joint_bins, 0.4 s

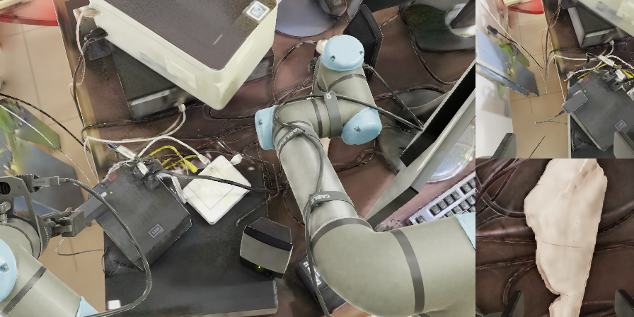R joints -85 -117 -96 -62 93 16, 602 -270 66, -8 2 -100, -19 -98 -1, 83. L joints -46 -55 -109 -85 72 42, 379 261 428, 47 -1 -88, -3 -100 0, 88. Camera 62 -8 1461, 34 -5 -94, -14 -99 0

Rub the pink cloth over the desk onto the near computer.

128 117 121 146 127 128 231 128 128 128 128 128 128 255
